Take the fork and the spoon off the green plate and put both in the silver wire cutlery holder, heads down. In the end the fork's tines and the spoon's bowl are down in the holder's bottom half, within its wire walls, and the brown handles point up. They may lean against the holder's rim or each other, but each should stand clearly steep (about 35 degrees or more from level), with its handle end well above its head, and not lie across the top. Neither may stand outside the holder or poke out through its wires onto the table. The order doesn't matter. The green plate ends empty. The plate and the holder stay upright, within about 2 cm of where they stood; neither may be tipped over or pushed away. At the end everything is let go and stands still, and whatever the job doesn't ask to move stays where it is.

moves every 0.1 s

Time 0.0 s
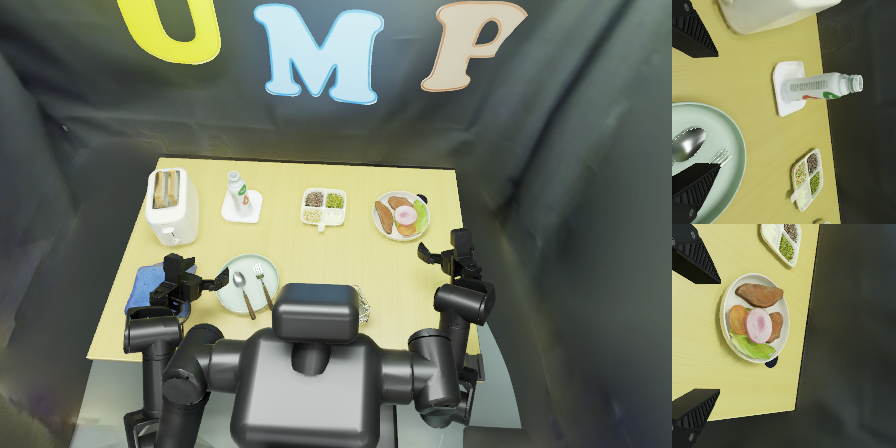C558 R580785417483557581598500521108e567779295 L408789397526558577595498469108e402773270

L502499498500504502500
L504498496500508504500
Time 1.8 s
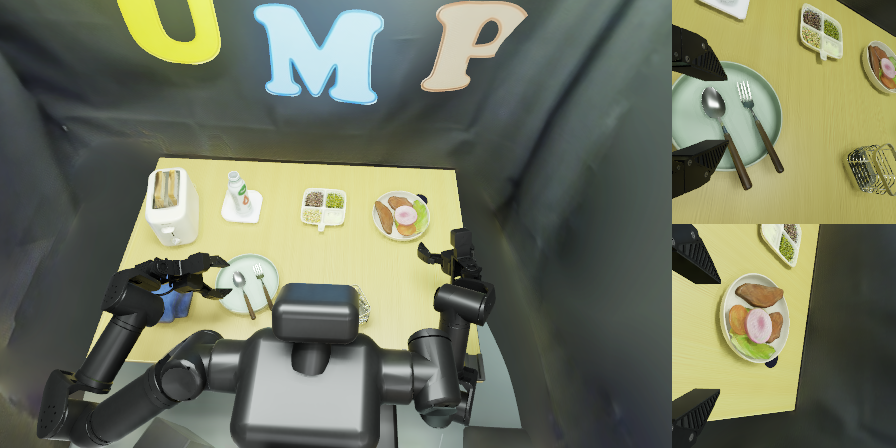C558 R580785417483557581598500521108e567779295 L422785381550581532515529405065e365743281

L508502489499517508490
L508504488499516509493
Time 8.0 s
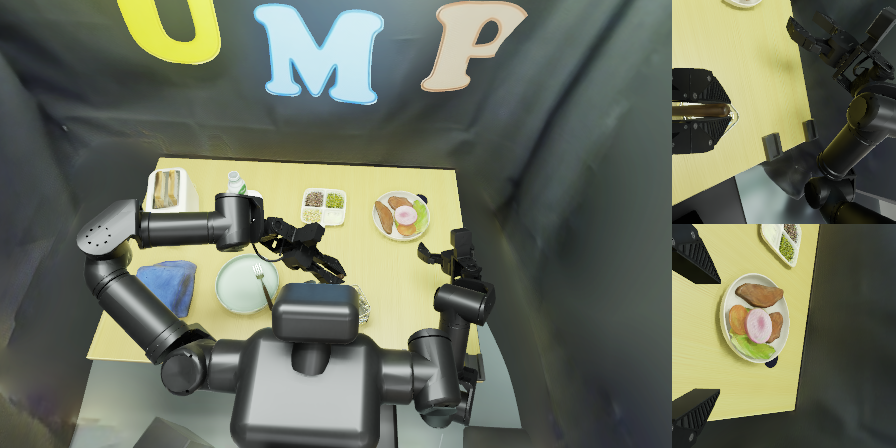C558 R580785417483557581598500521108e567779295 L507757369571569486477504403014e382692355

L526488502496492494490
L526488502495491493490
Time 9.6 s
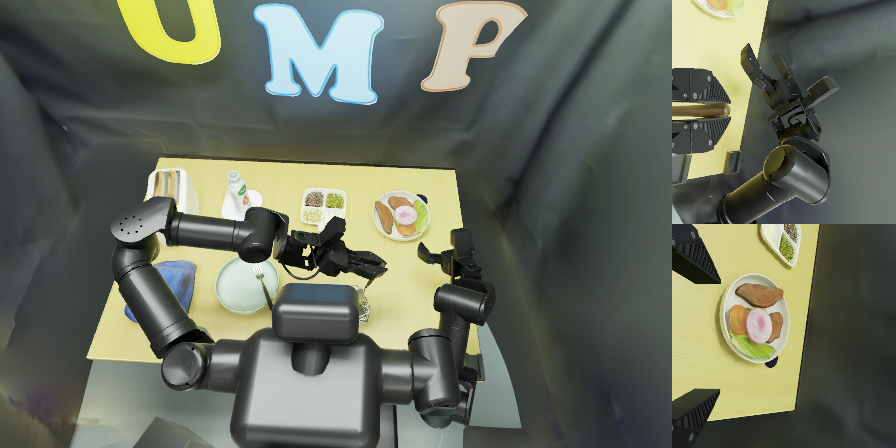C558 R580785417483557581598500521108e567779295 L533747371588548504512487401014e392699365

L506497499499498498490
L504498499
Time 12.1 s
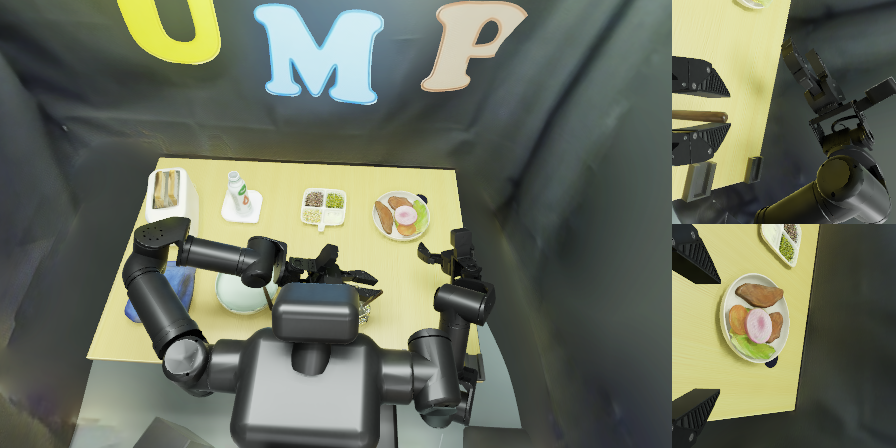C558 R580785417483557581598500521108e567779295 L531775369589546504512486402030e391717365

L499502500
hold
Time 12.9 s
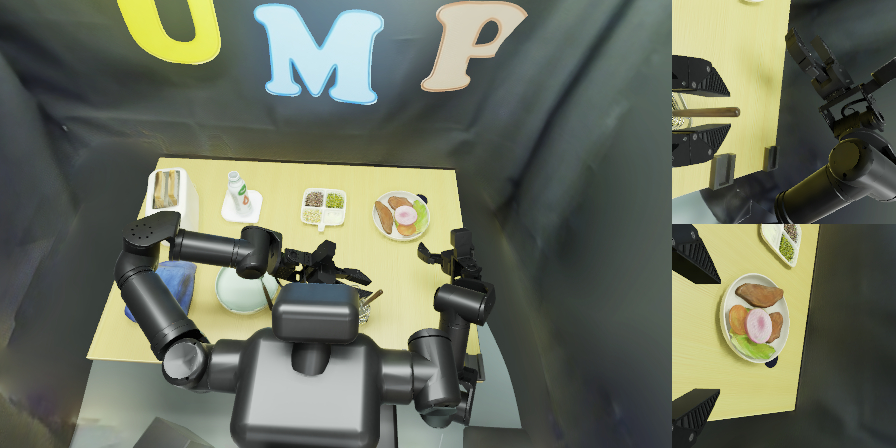C558 R580785417483557581598500521108e567779295 L523773368584553496500492400031e388710363

L468495503509513510500
L468499501508514510500
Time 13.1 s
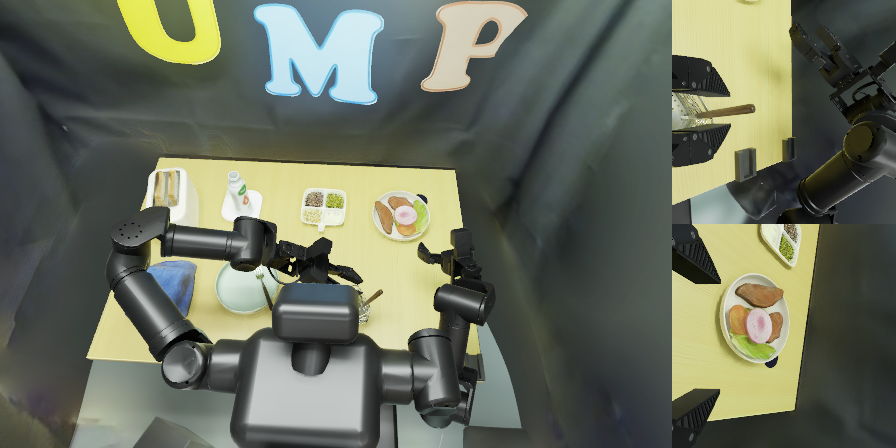C558 R580785417483557581598500521108e567779295 L517772368579560490489498401031e386705361

L467503502508513510500
L466505503508513510500
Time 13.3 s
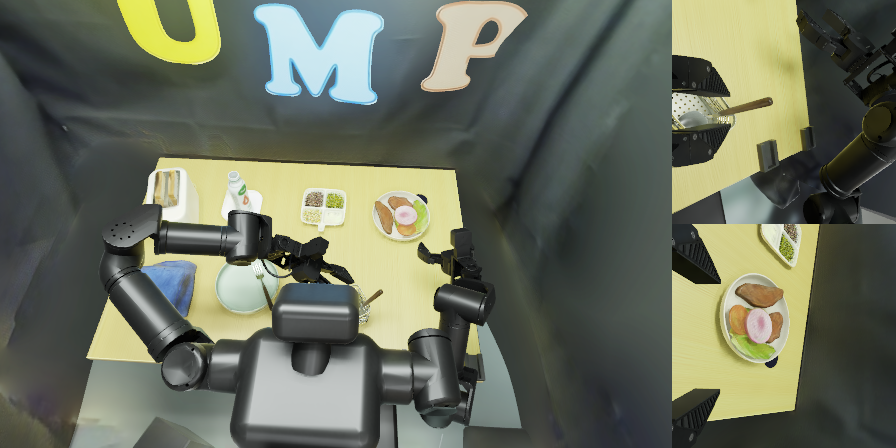C558 R580785417483557581598500521108e567779295 L510773368573566486479503402031e384701360

L465508502507514510500
L465509503508513509500
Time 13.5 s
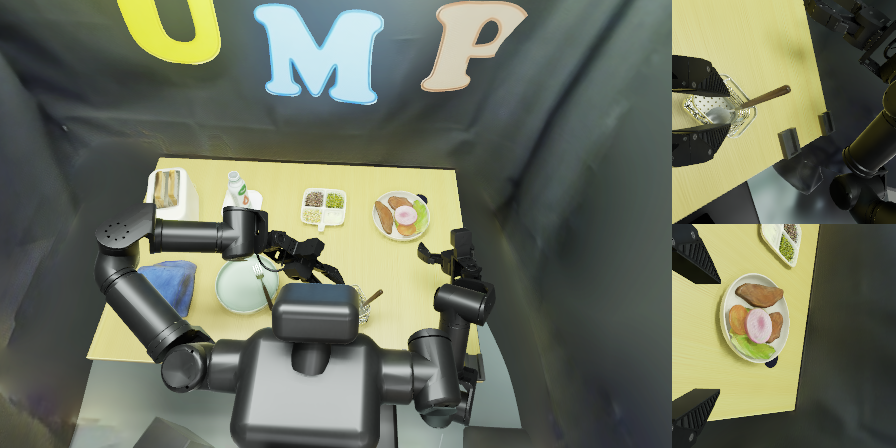C558 R580785417483557581598500521108e567779295 L502775368567572482468506406031e383699358

L480505503504507505500
L481506500504507506505
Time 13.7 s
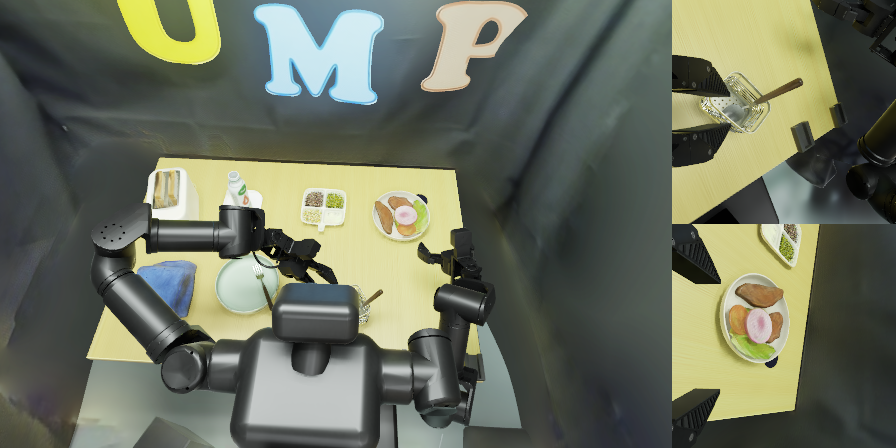C558 R580785417483557581598500521108e567779295 L498777368562576481462508408031e382697357

L471510500506512509505
L480506500504508505500
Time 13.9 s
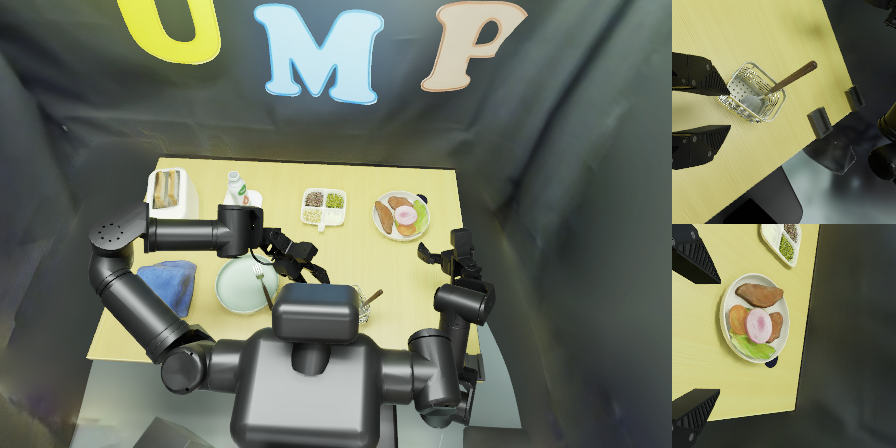C558 R580785417483557581598500521108e567779295 L492778368556580479454509412034e381696356

L480507501504507505500
L471511499506512509500
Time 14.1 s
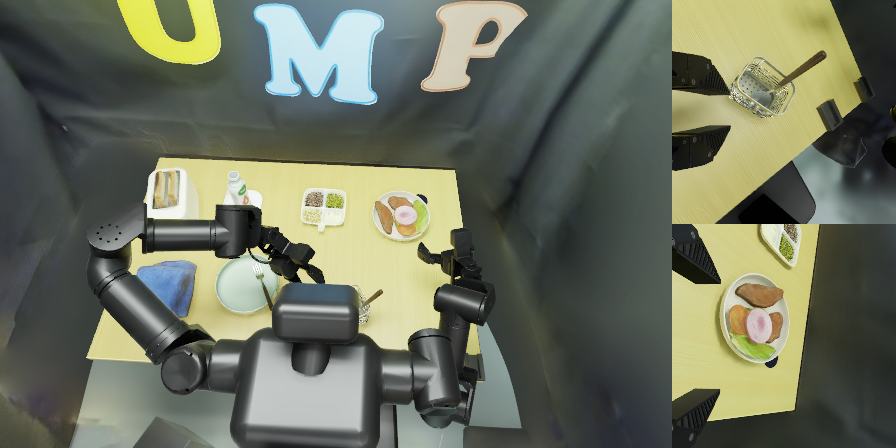C558 R580785417483557581598500521108e567779295 L487780368551584479448510415035e381695356

L468511500507514510500
L468510500508514509500
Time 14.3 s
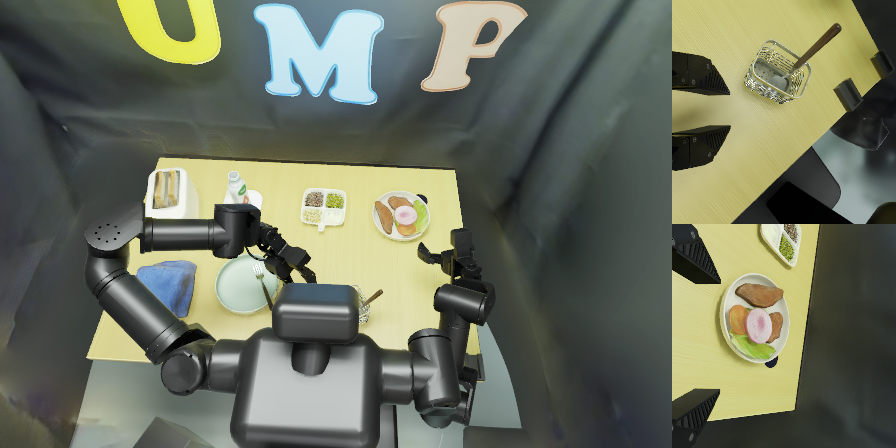C558 R580785417483557581598500521108e567779295 L480783369542588479438511422035e380694355

L468511499507514509500
L468511498507514510500
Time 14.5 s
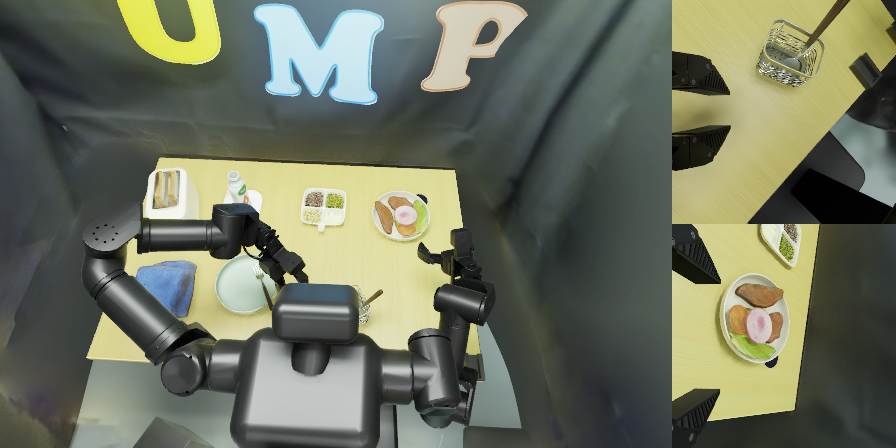C558 R580785417483557581598500521108e567779295 L473785369533592480429510430035e380693354

L469511499507514510500
L470510499507514509500
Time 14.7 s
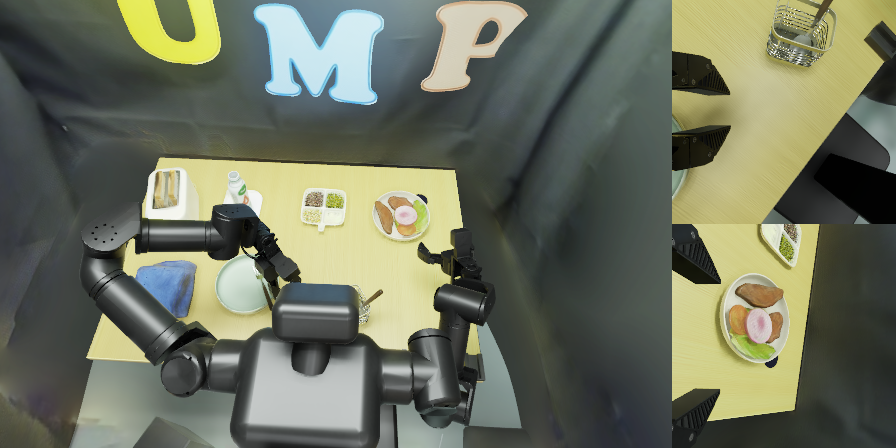C558 R580785417483557581598500521108e567779295 L466788369524595482422508439035e380692353

L483506499504508505500
L485504498503507505500
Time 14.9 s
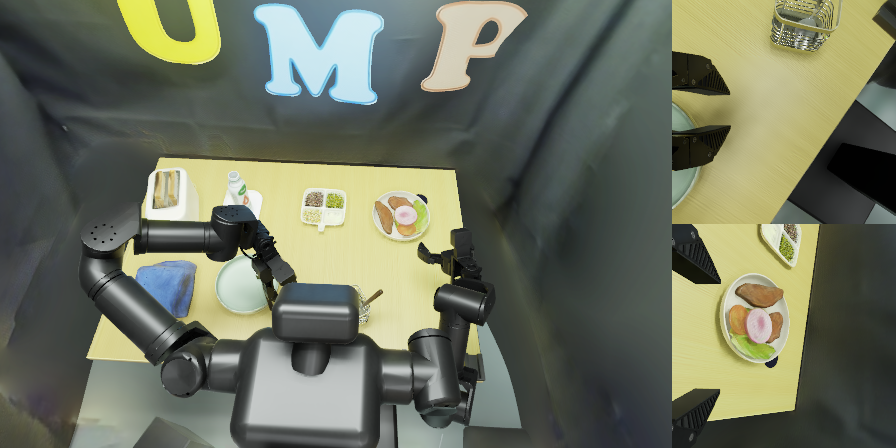C558 R580785417483557581598500521108e567779295 L463789369519597484418507443035e379691353

L481506499504509506500
L482506498504508506500
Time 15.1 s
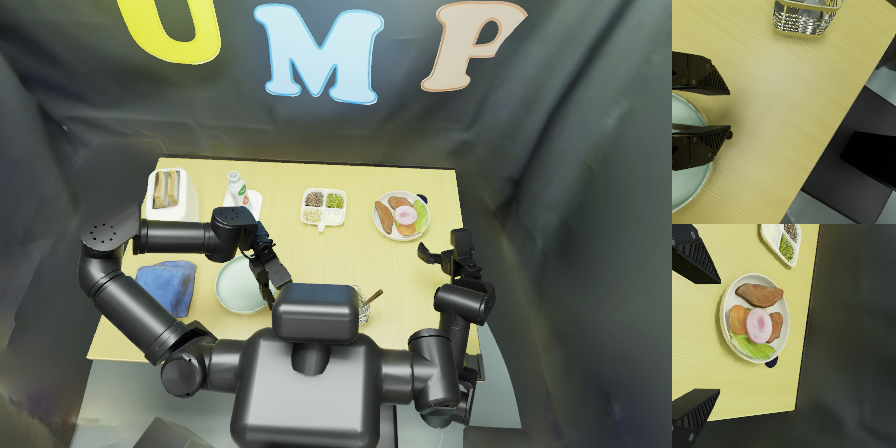C558 R580785417483557581598500521108e567779295 L459790369514598486414505449035e379690353

L490504498502505503500
L493503498501504503500
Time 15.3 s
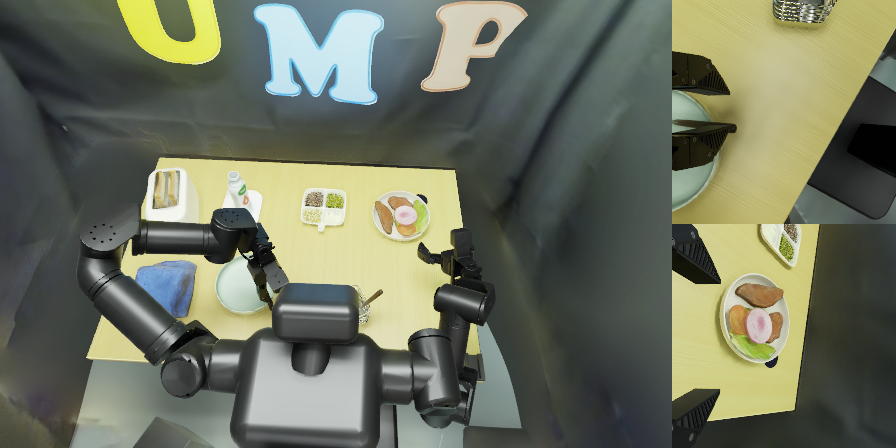C558 R580785417483557581598500521108e567779295 L457791369511599487412504452035e379690352

L490503499502505503500
L491503499502505503500
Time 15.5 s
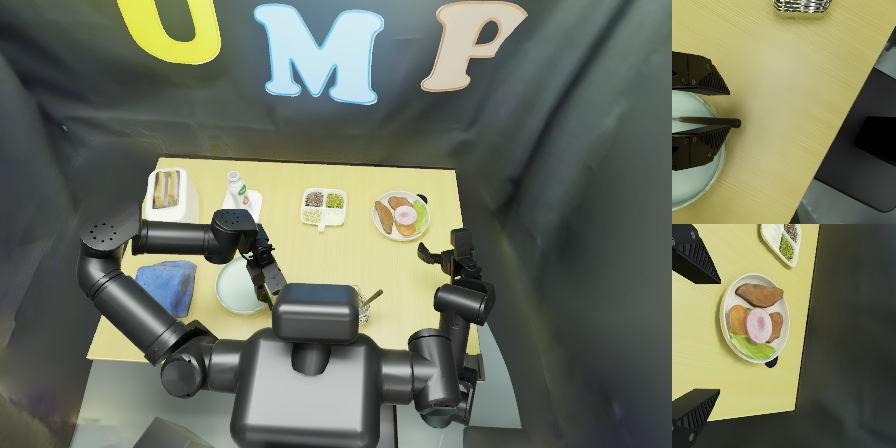C558 R580785417483557581598500521108e567779295 L455792369508599489410502456035e379689352

L493502498501503502500
L494502499501503502500
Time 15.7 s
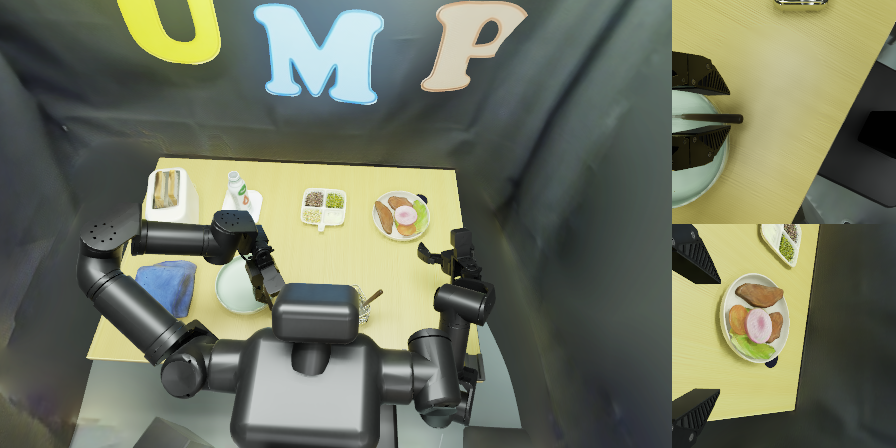C558 R580785417483557581598500521108e567779295 L453792369506599490409501458035e379689352

L494502499501503502500
L494502499501503502500
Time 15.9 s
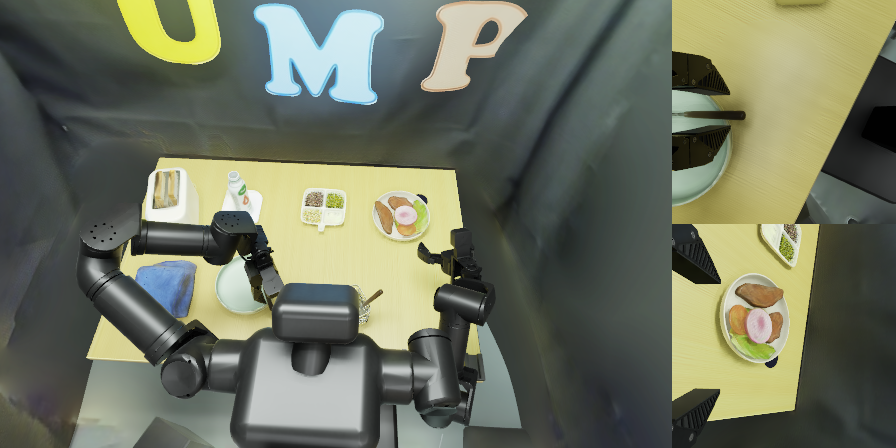C558 R580785417483557581598500521108e567779295 L452793369505599490409501459035e379689352

L494502498501503502500
L497501498
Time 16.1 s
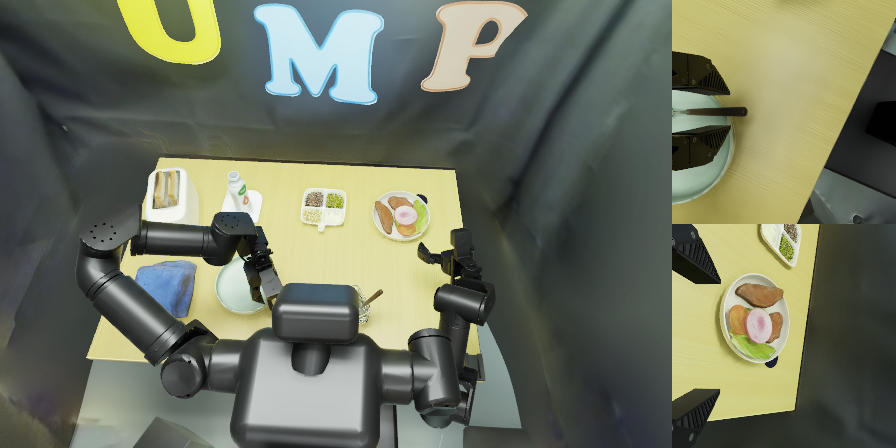C558 R580785417483557581598500521108e567779295 L451793369503600491408500461035e379689352

hold
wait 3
L500510498
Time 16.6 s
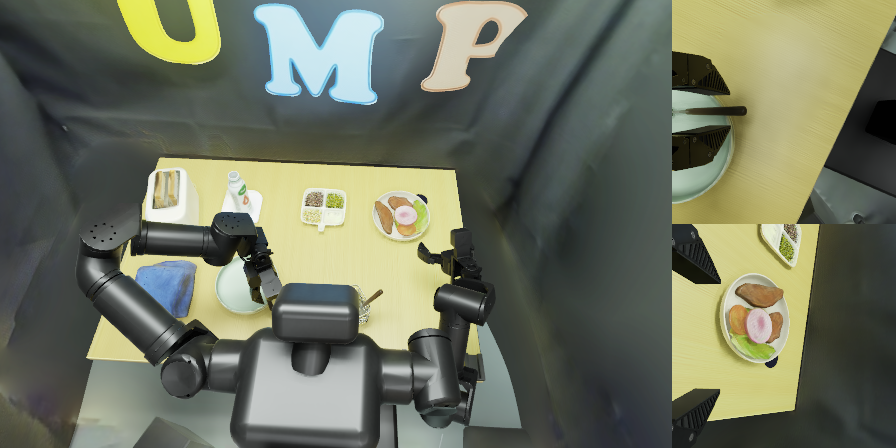C558 R580785417483557581598500521108e567779295 L451793369503600492408500461035e380689352

L500519497
L499529495500500500500
